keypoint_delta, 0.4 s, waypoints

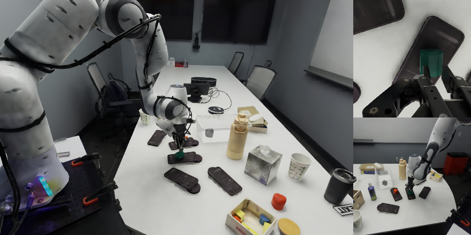R 35 575 839, 7 100 5, -55 0 83, 24. Camera 653, 1 43 90, 100 -3 0

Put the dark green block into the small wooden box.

R500505501522499467478499534
